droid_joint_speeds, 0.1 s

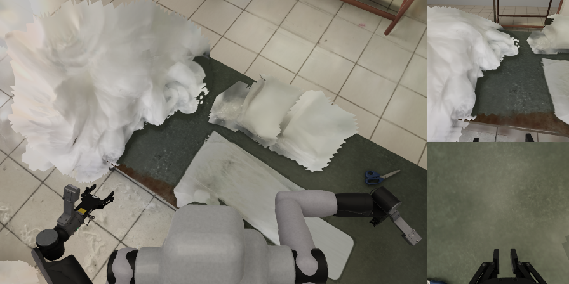R joints 41 5 87 -90 31 32 -73, 166 -656 76, -13 -33 -94, -55 81 -21, 16. L joints 44 17 -58 -119 -13 25 -69, 265 425 214, 76 -31 -57, -39 -92 -1, 70. Camera 5 -8 1332, 38 1 -93, 0 -100 -1

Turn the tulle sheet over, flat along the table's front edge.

[0.29, -0.27, 0.44, -0.48, -0.06, -0.71, 0.03, 0.79, 0.00, 0.00, 0.00, 0.00, 0.00, 0.00, 0.00, 0.00]
